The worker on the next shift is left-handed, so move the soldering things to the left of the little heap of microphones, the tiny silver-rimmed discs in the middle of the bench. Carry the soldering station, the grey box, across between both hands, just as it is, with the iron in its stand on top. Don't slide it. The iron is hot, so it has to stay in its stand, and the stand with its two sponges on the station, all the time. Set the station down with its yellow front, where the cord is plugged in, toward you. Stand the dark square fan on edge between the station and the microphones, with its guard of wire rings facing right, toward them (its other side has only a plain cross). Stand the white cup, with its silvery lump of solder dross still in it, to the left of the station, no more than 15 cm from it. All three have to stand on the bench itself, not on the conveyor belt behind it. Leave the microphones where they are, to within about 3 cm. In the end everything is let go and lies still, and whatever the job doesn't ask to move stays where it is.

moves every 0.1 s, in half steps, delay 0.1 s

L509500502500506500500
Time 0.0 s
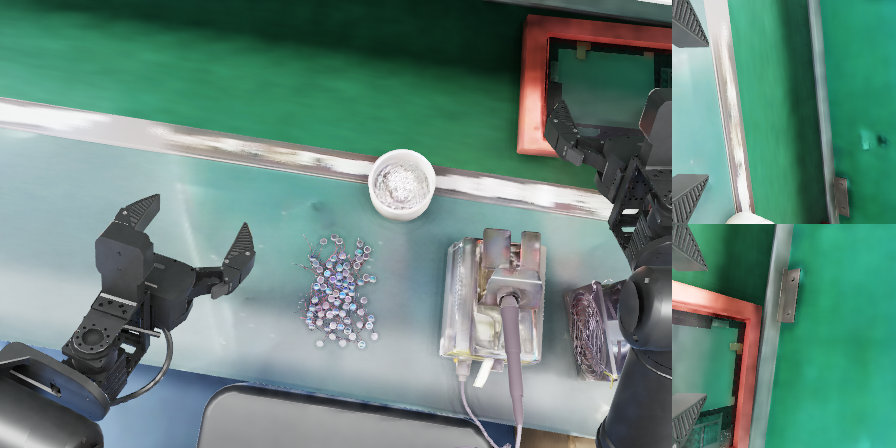C578 R584700335501559580600498500108e576688211 L458701301525560576595500469108e414686180

L515502503498512502500
L526504507497520505500
L537504510497528505500e439488560
L544504513497534505500e428480575
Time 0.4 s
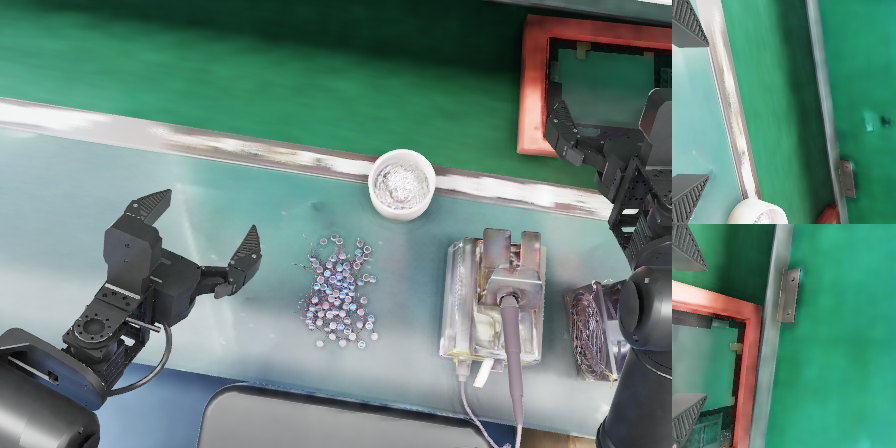C578 R584700335501559580600498500108e576688211 L464701301535562571589501455108e408685188

L540506516497534507500
L548506514497536507500
L550506516497538507500
L548506514497538507500
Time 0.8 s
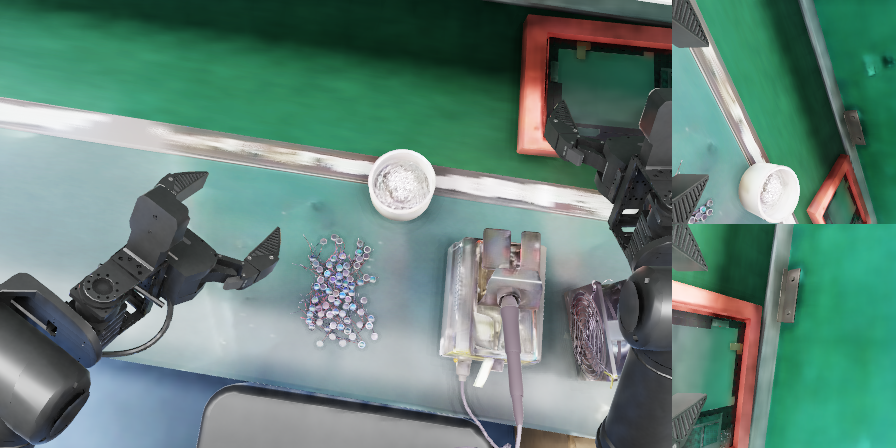C578 R584700335501559580600498500108e576688211 L475703304551565556572504431108e396679206

L548506514497536507500
L548506514495536507500
L548506514495536507500e475454595
L547504517497536507500e483454592
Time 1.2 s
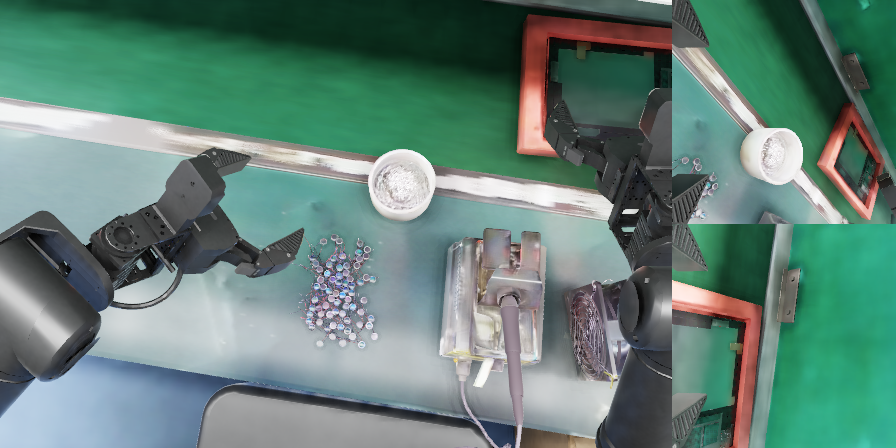C578 R584700335501559580600498500108e576688211 L484703306560569542554504416108e391673222

L546508515497538507500
L547508517497536507500
L546508515495536507500
L546506515495536507500
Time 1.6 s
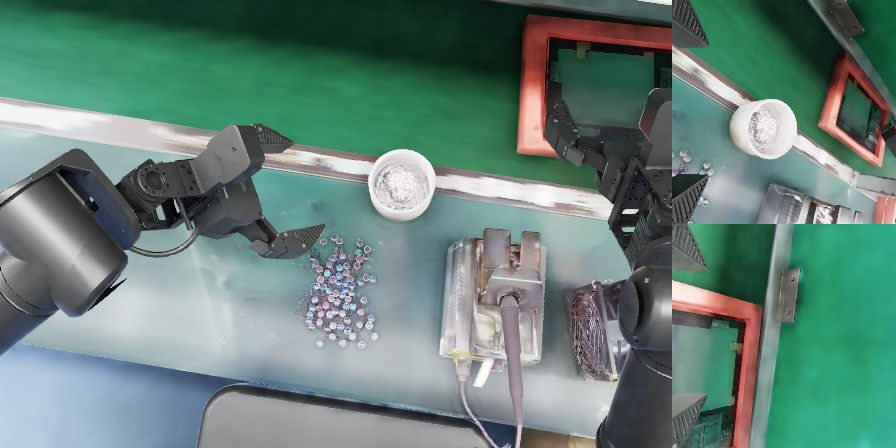C578 R584700335501559580600498500108e576688211 L494705308566572522529503404108e392666239

L547506517497536507500
L548504514497534505500
L542506514497530505500
L529504512499522504500
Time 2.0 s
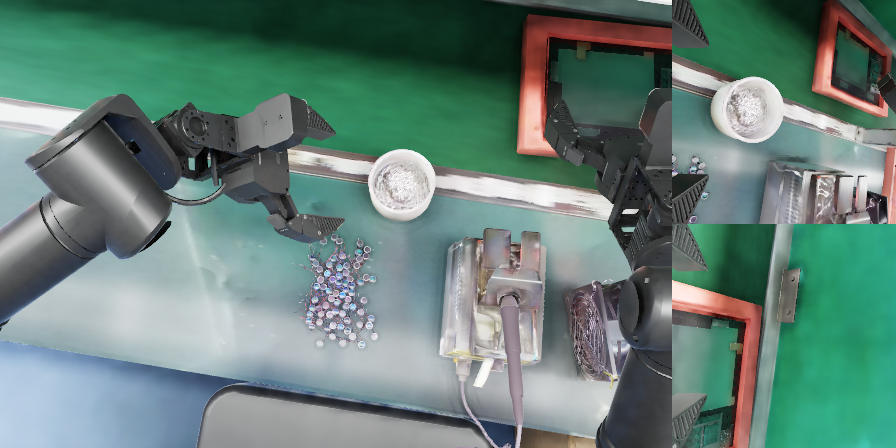C578 R584700335501559580600498500108e576688211 L503706310566575504504501400108e399663251

L522504509499518504500
L520502508498516502500
L518502506498512502500
L514504507498510502500
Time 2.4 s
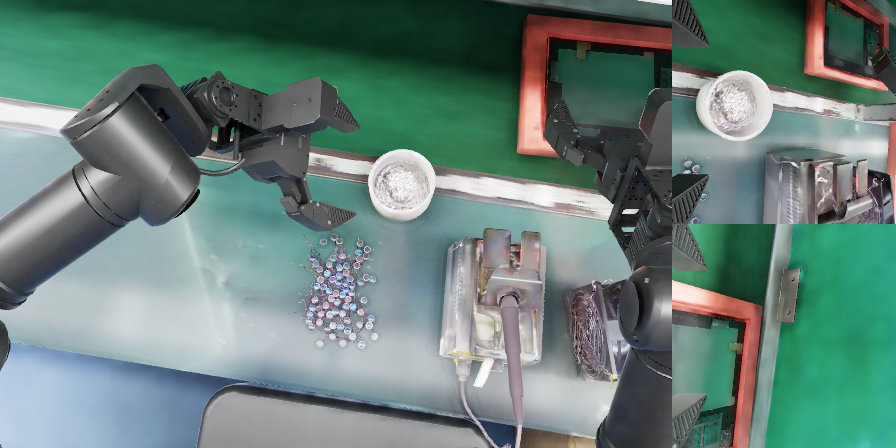C578 R584700335501559580600498500108e576688211 L508706312565576494492500400108e405662258

L513502505498510502500
L513502505500510502500
L513502505500510502500
L511502504498508500500
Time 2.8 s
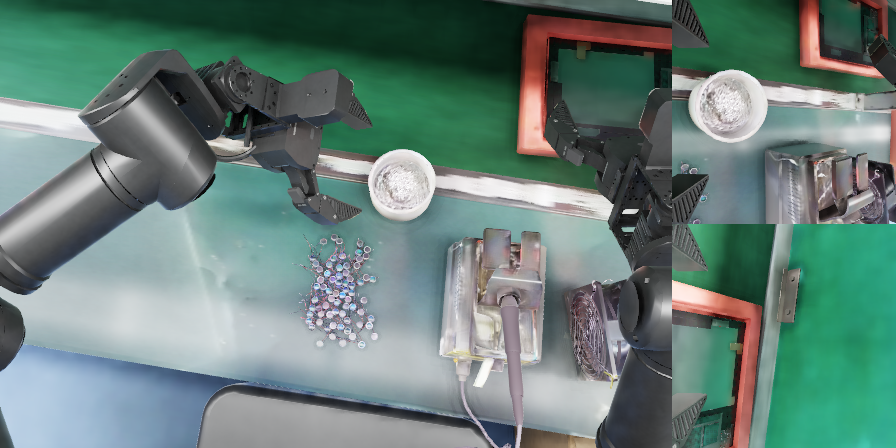C578 R584700335501559580600498500108e576688211 L511706312563577489485499401108e408661261

L505502503
hold
hold
hold
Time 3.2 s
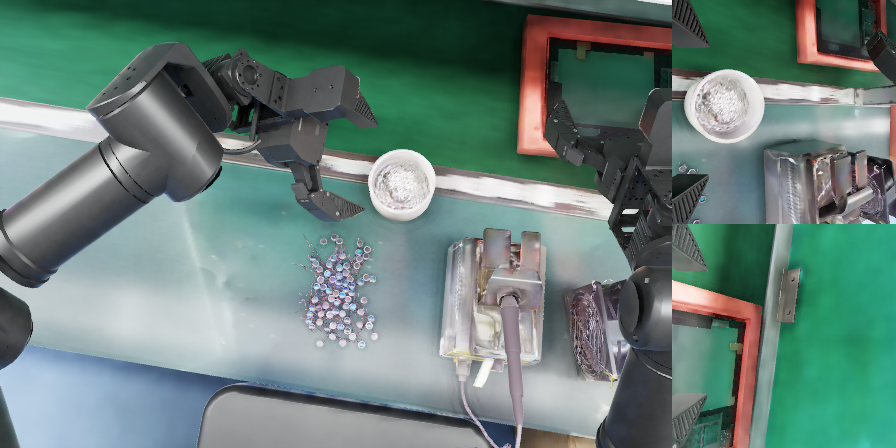C578 R584700335501559580600498500108e576688211 L511707312563577489484499401108e410661262

L509514502
L519526502
L531544500
L537556500
L540560496
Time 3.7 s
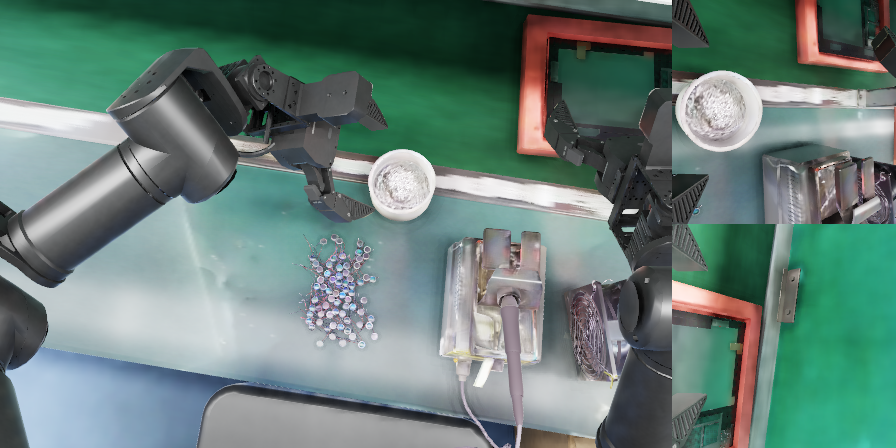C578 R584700335501559580600498500108e576688211 L517714313563577489484499401108e414664263

L541558493
L535548492
L527538492
L516524497500500502481
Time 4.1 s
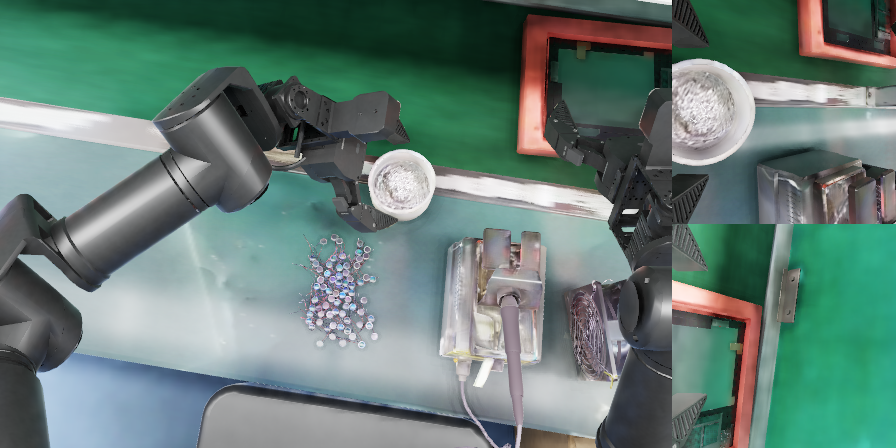C578 R584700335501559580600498500108e576688211 L524723312563577489484499401108e421667263

L509516496500500500481
L506508499500498500472
L502506500500498500480
L498492500500500500486
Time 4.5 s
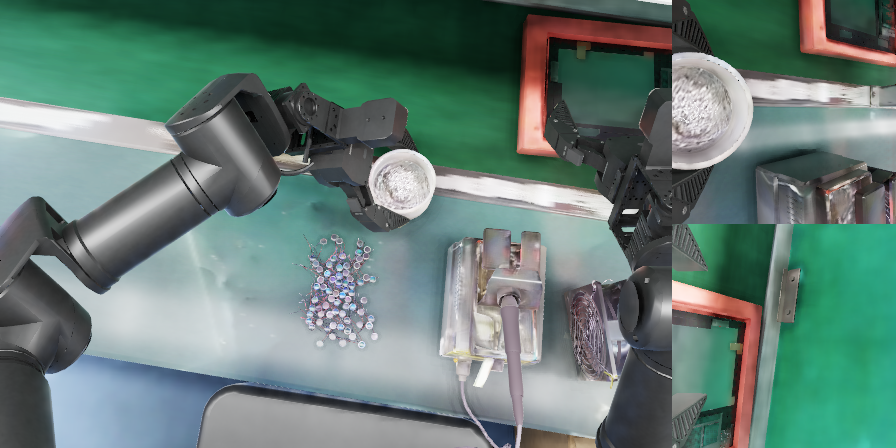C578 R584700335501559580600498500108e576688211 L525725312563577489484499401091e422668263

L494482501500500500486
L488462503500500500486
L487442507
L490442508
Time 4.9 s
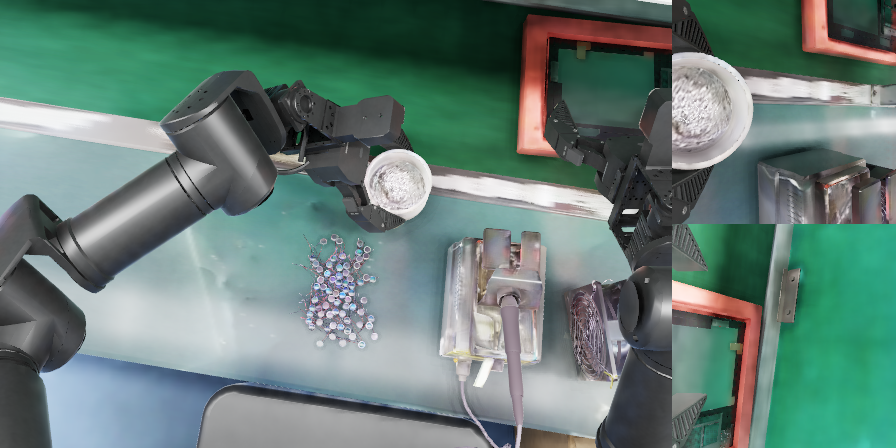C578 R584700335501559580600498500108e576688211 L523720311562577488484498401091e420667263

L491456508
L497474503
L501484504
L502490502
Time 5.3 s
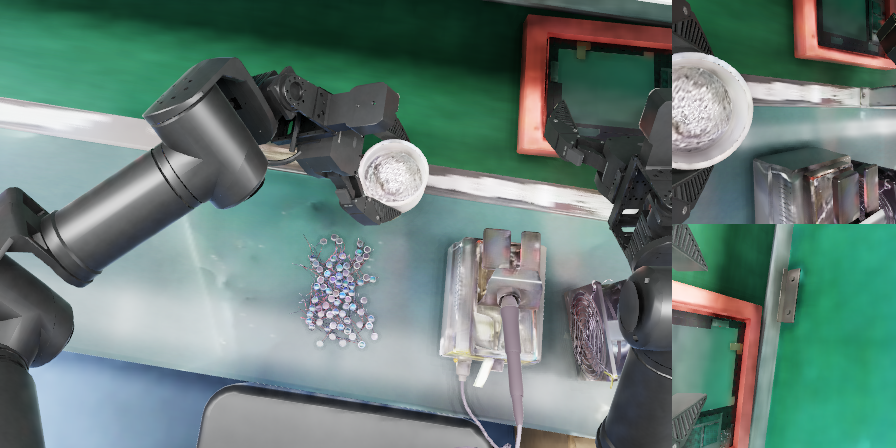C578 R584700335501559580600498500108e576688211 L521716312562577488484498401091e418665264

L503490503
L503490503
L503490503
L502492502
L500496500
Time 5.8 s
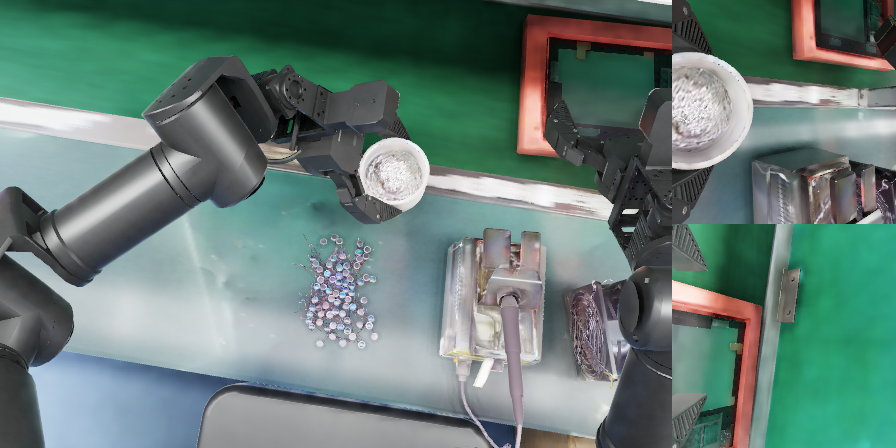C578 R584700335501559580600498500108e576688211 L522715312563577489484499401091e418665264

hold
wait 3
L485500495
L469500488
L449502482
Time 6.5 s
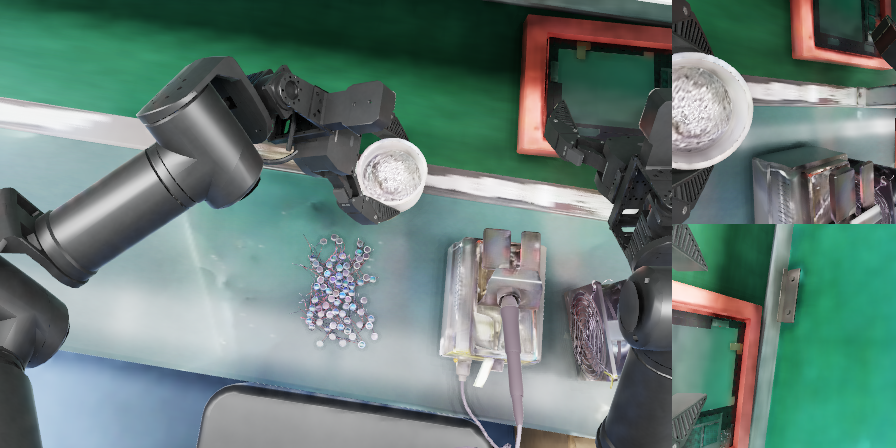C578 R584700335501559580600498500108e576688211 L519714312563577489484499401091e415664262

L442502476
L435502475
L435502475
L435502475
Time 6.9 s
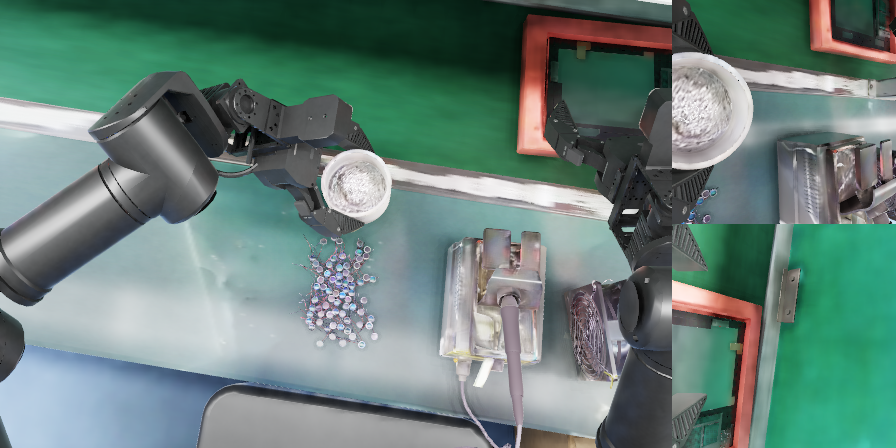C578 R584700335501559580600498500108e576688211 L506714307563577489484499401091e404663256

L435502475
L437502475
L436502477
L435504475
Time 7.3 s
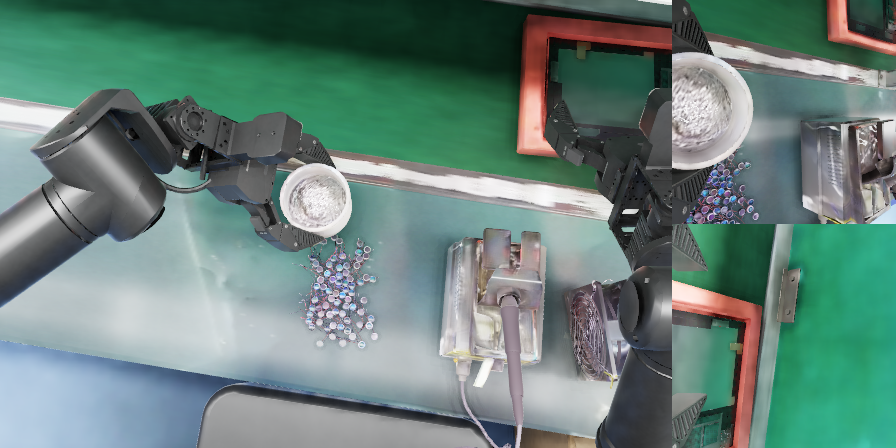C578 R584700335501559580600498500108e576688211 L493714302563577488484499401091e393659249

L435504475
L435504475
L434502477
L434504477
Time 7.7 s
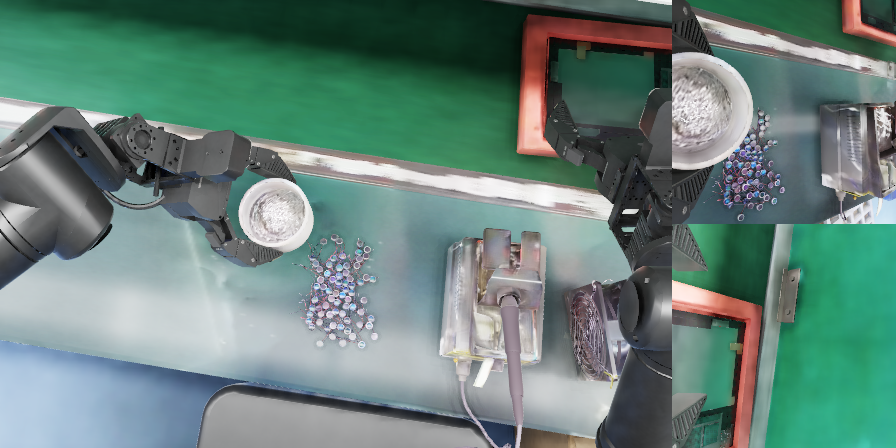C578 R584700335501559580600498500108e576688211 L480714297563577489484499401091e384652242

L433504475
L433504475
L433504475
L433506475
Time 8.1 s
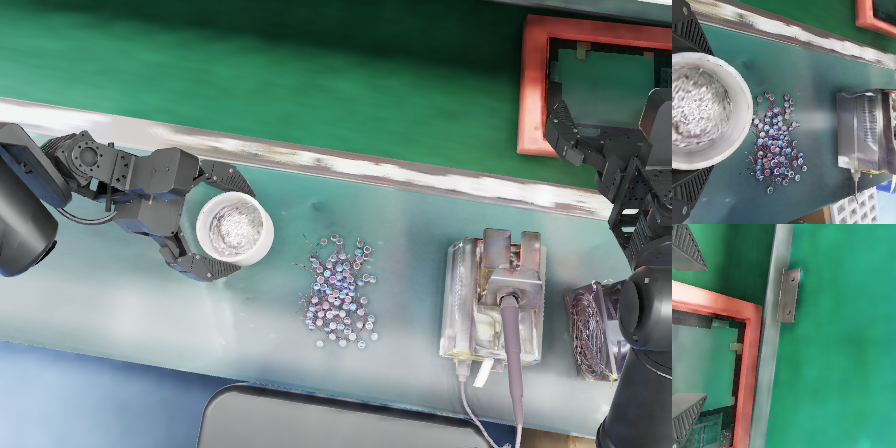C578 R584700335501559580600498500108e576688211 L467714292563577489483499401091e376642235

L431506476
L430506478
L430508478
L429510476
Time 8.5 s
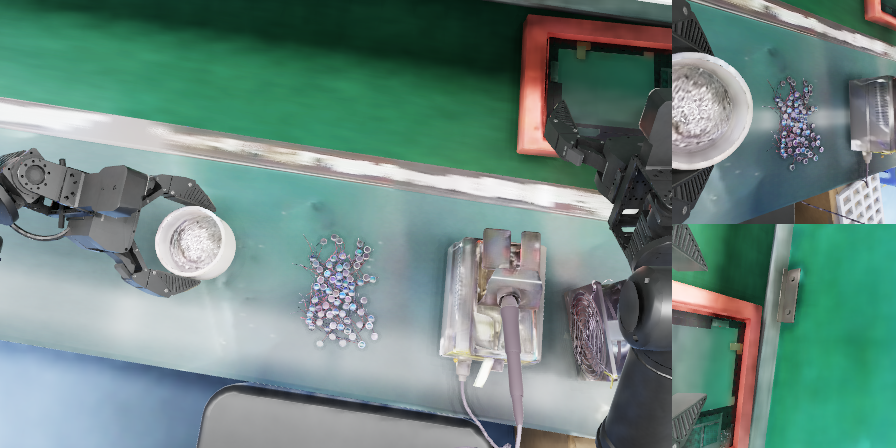C578 R584700335501559580600498500108e576688211 L454713288564576489483500401091e372631230

L429510474
L427508475
L427508475
L427510475
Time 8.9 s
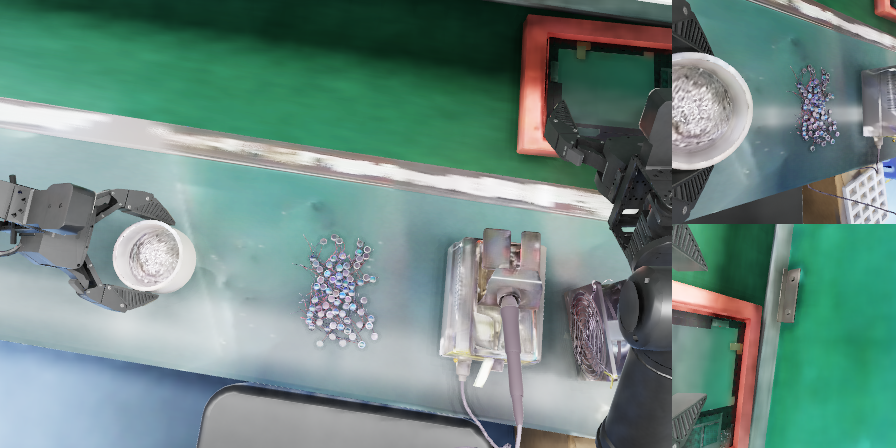C578 R584700335501559580600498500108e576688211 L439713283564576489483500401091e370621227

L427510475
L427508475
L427508475
L427508475
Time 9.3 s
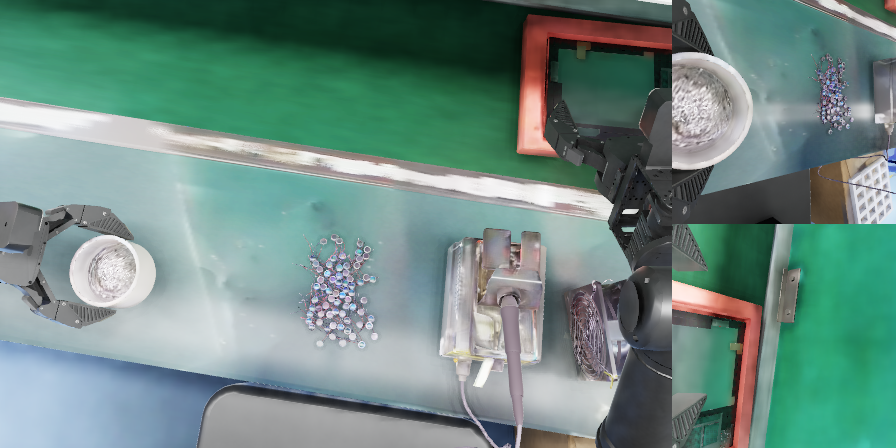C578 R584700335501559580600498500108e576688211 L426713278564576489483500401091e370615226

L425508475
L426516479e501494504
L426524481e501508506
L435538492
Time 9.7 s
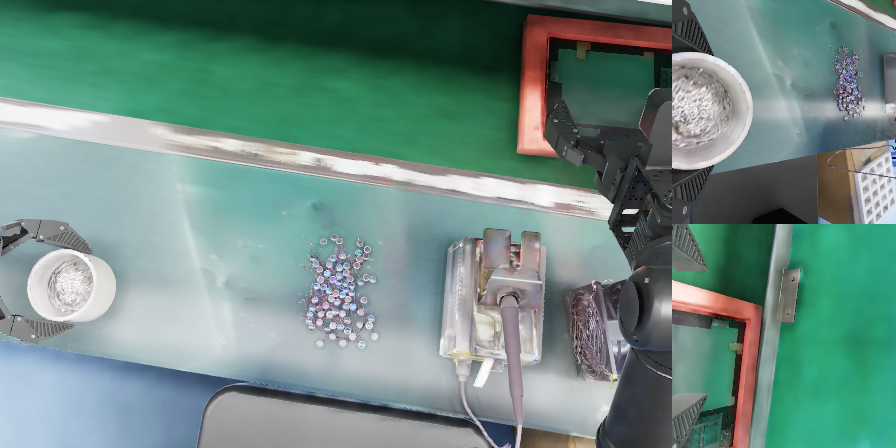C578 R584700335501559580600498500108e576688211 L414715274563577489483500401091e370616226

L443550500
L461548500
L474540504
L488524503500498502509
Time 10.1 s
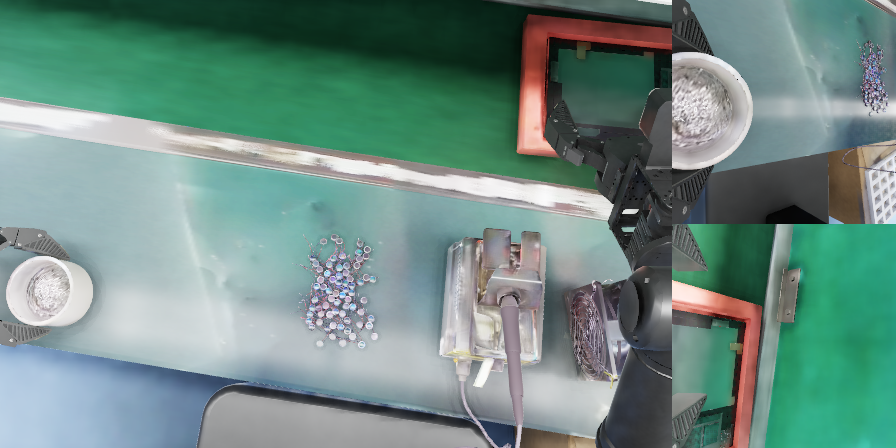C578 R584700335501559580600498500108e576688211 L407724274563577488483499401091e370623227

L494512501
L494502499500500500517
L493500497498500500516
L496490499498498502514
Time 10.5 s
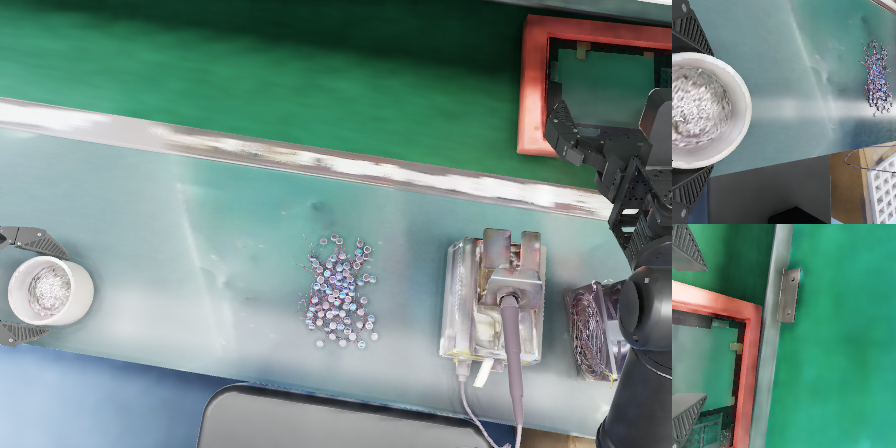C578 R584700335501559580600498500108e576688211 L407724275563576489484499401104e370623227

L500480498498498502506
L503466493
L504460491
L502464491
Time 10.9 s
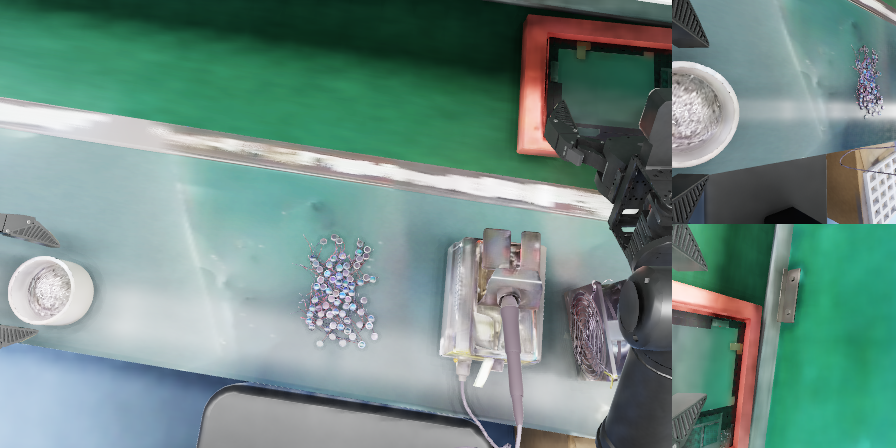C578 R584700335501559580600498500108e576688211 L408716275563577489484500401108e370618227

L500474492
L498490492
L497500495
L497506495
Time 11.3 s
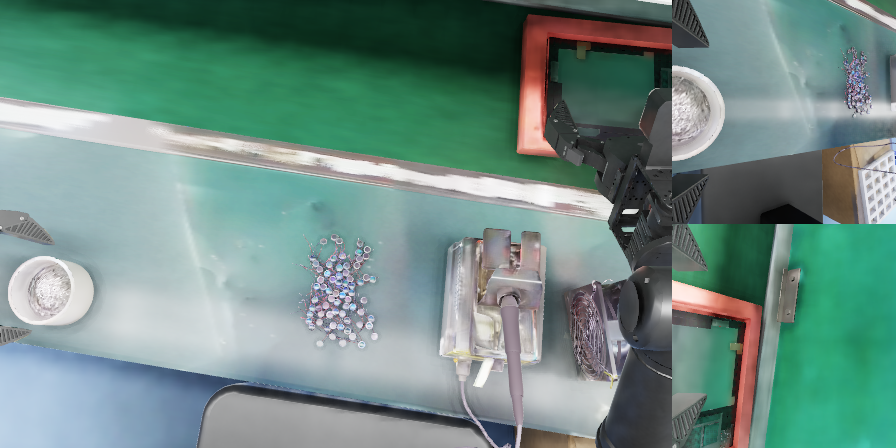C578 R584700335501559580600498500108e576688211 L409712275563577489484499401108e370613226

L493506497
L493506497
L493506497
L495506497
L497504497
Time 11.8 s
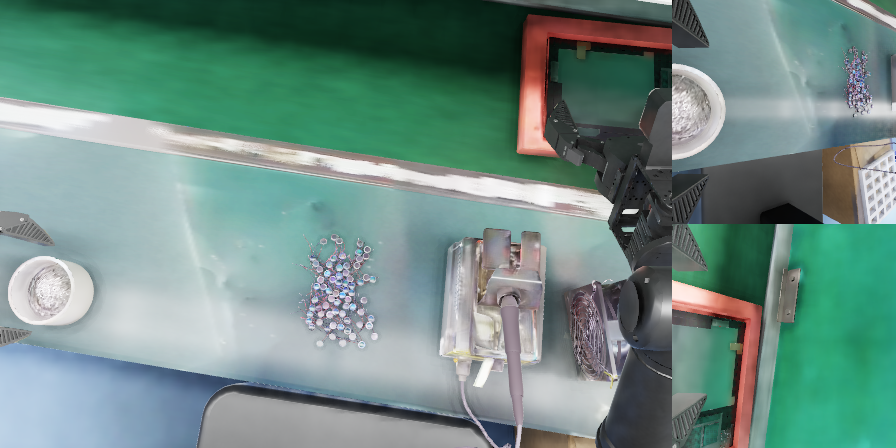C578 R584700335501559580600498500108e576688211 L408713274563577489484499401108e370613226

hold
hold
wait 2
R498498492498496500500
R495496485496490499500
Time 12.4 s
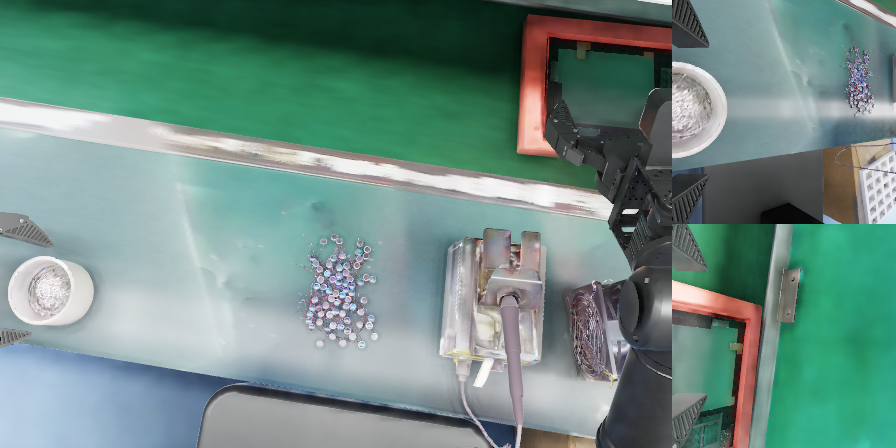C578 R583700335500560580600498501108e578687211 L408713274563577489484499401108e370613226

R496490472491482498489
R492486463489476496489
R495480456487472495481
R491480451485470495485e594456498
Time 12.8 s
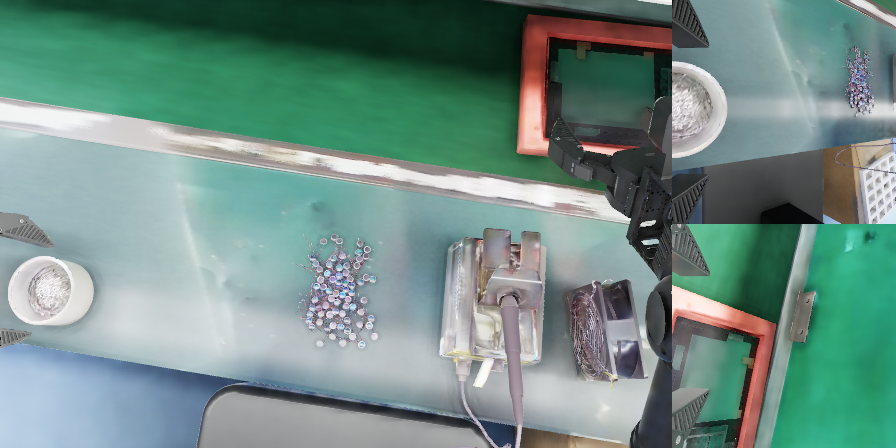C578 R580699327487567573598499518096e588683210 L408713274563577489484498401108e370613226

R496478452487470495482
R506480450486472493488
R513488444484480493487
R520492439484486493491
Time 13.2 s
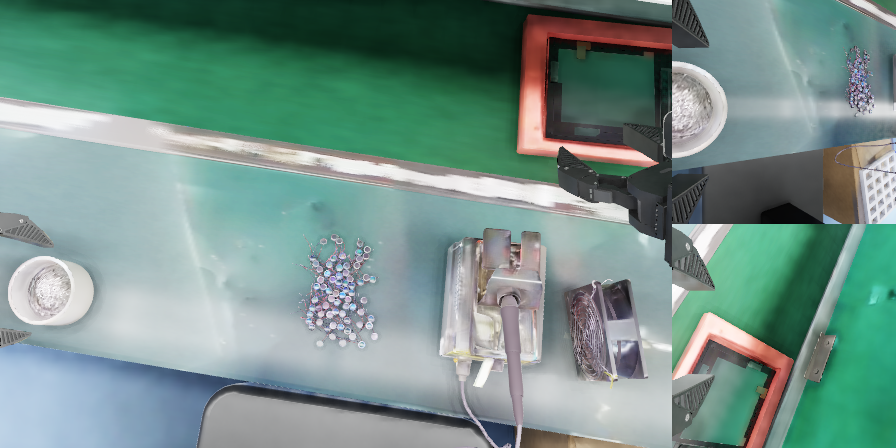C578 R577695316475575562592500538078e606672208 L408713274563577489484498401108e370613226

R528494439487496495492
R532498438489504496495
R534506438489512496500
R536508439489514496500e530474457
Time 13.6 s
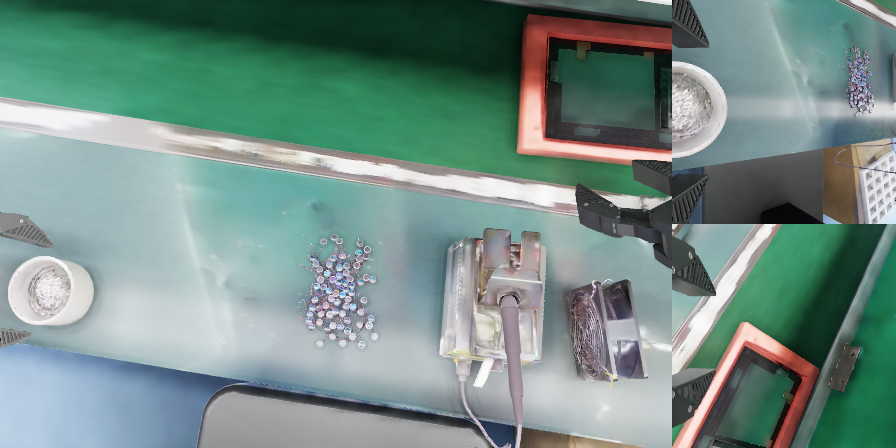C578 R582695303478580556593500537070e617663202 L408713274563577489484498401108e370613226

R534508438489516496500e529472455
R534508438489518496500
R525512433485516497500
R523510434485516495500e546424447
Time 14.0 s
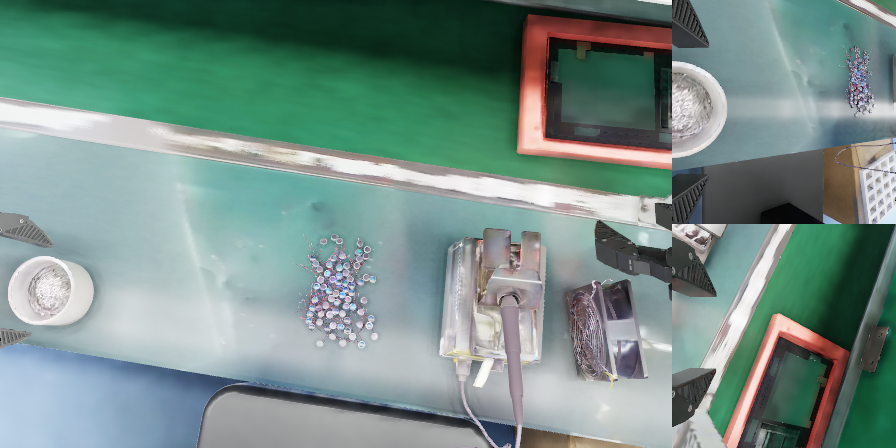C578 R587696289486585550597502525070e624653193 L408713274563577489484498401108e370613226

R514506432482514494500e547410453
R511508426478512492500
R501508428476512495500
R497504437479512496500
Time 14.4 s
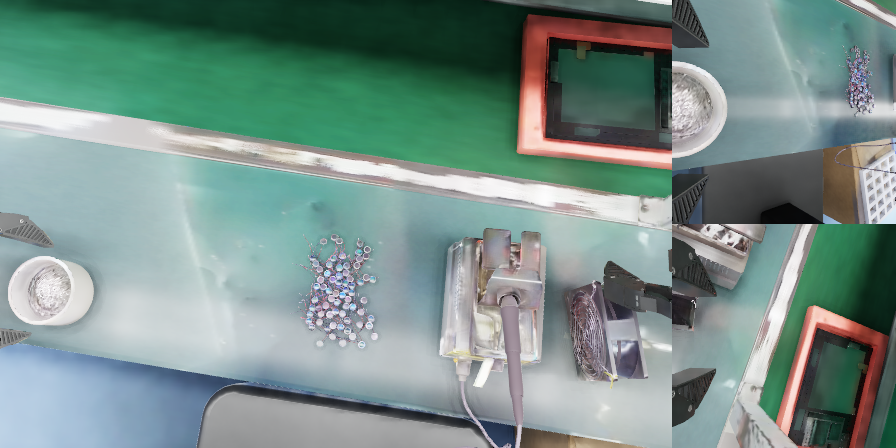C578 R589696277492591540599501516070e630642187 L408713274563577489484498401108e370613226

R495502458485508497500
R495502466489506496500
R495500466489504496500
R493500469489504498500
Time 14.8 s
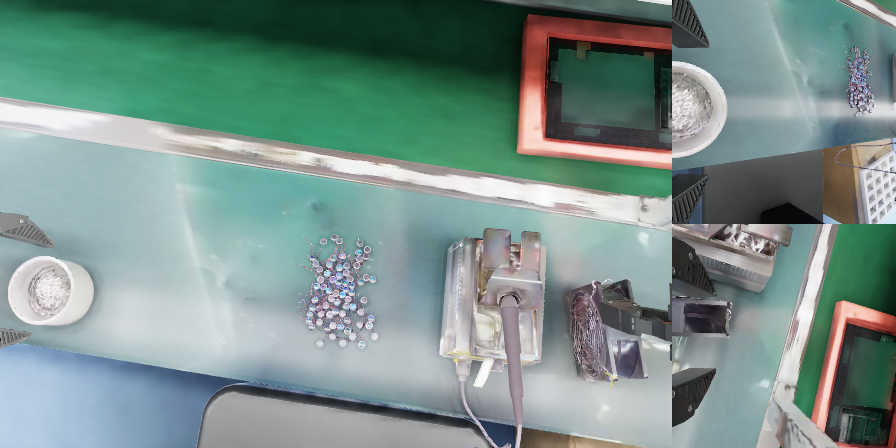C578 R587696269496595531599501511070e632635186 L408713274563577489484498401108e370613226

R497500476491504498500
R498500480492502500500
R498500482494502499500
R499500486496504499500
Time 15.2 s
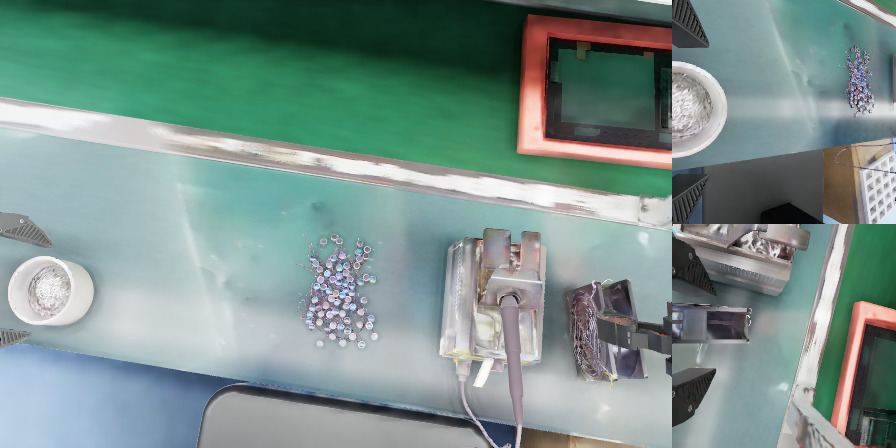C578 R587696265497596526600500508070e633632186 L408713274563577489484498401108e370613226

R495500485494504499500e504482501
R497500484494502499500e504476501
R499500488
R499500494
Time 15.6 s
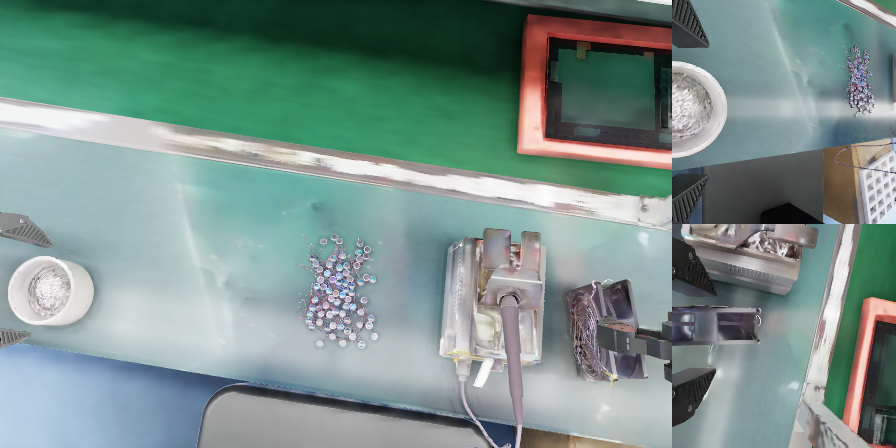C578 R586696262498597523600500506070e633630186 L408713274563577489484498401108e370613226

hold
hold
hold
R495514497
R493528495500496500500
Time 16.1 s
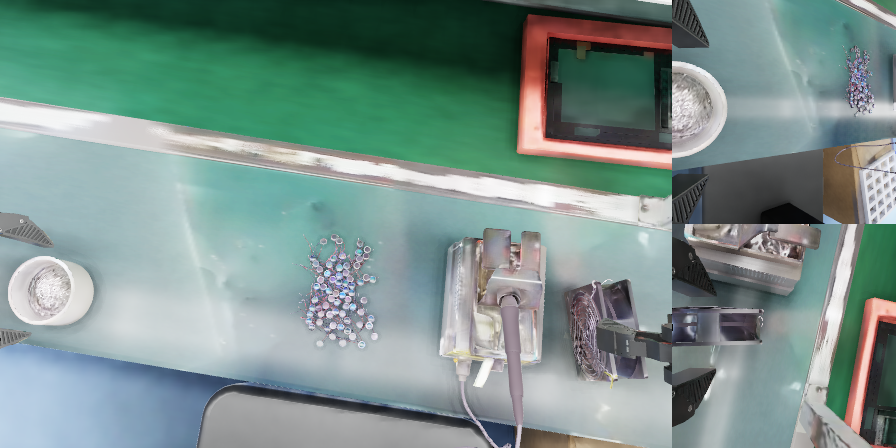C578 R586697262499597523600500506070e633630186 L408713274563577489484498401108e370613226

R490550494498494500500
R493560495
R497554495498498500493
R495542495498498500493
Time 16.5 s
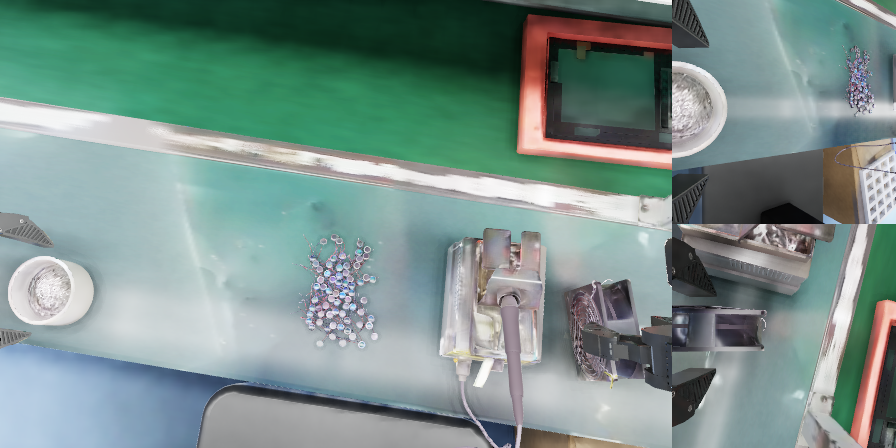C578 R585708261498597523600500509067e633632186 L408713274563577489484498401108e370613226

R498526498500500500474
R500514500500500500477
R500508500500500500468
R502506500500500500479
